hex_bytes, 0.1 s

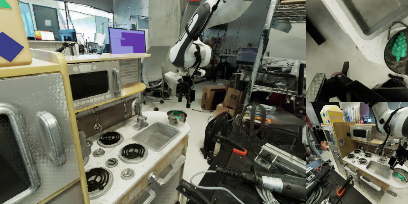R 180 313 780, 0 100 0, -33 0 94, 83. Camera 549, 1 36 93, 100 -3 0

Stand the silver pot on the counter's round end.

done
